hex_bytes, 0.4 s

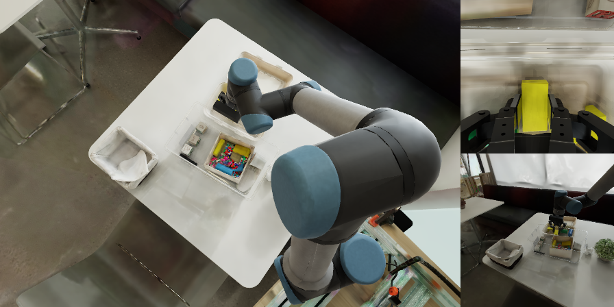R 18 912 390, -6 100 3, -85 -7 51, 28. Camera 945, 0 97 25, 100 0 0

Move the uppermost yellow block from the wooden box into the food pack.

8157FB7037C48097EF7F4
